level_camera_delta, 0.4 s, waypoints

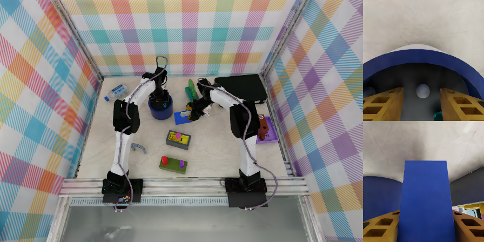R 26 879 546, -64 76 -12, 18 -1 -98, 40. L -130 886 657, 7 97 22, 100 -6 -8, 38. Camera 967, -1 87 50, 100 1 0

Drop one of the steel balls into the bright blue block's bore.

R500500500500500500460 L500502502500500500501
